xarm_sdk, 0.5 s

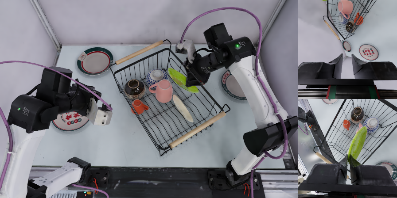R 291 -109 288, 16 63 -76, 90 -40 -14, 5. L 209 224 339, 54 -45 -71, -66 30 -69, 30. Camera -176 13 958, 51 3 -86, 2 -100 -2
right.set_servo_cartesian([290.6, -108.8, 287.8, -169.3, -39.4, 59.2])
right.set_gripper_position(53)
left.set_servo_cartesian([209.4, 224.1, 338.8, -135.9, -8.0, -121.7])
left.set_gripper_position(299)

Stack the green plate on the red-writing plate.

right.set_servo_cartesian([284.0, -25.2, 297.6, -206.9, -41.9, 121.6])
right.set_gripper_position(0)
left.set_servo_cartesian([201.5, 197.2, 334.0, -137.4, -13.7, -129.9])
left.set_gripper_position(308)
